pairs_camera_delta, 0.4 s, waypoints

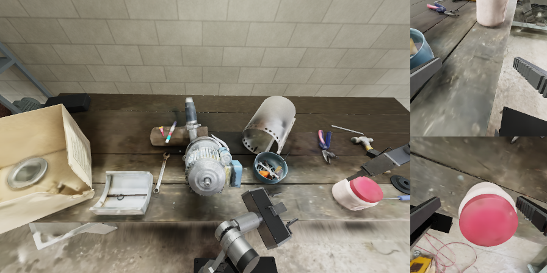R 581 143 592, -4 58 81, 94 -26 23, 92. L 297 256 577, 81 5 59, 34 76 -54, 88. Camera 701, 2 -59 -81

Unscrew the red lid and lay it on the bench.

R: position x=+13 y=+3 z=-1 rotation rx=-0.7 ry=+2.6 rz=+2.6 | L: position x=+0 y=+0 z=+0 grip=-1
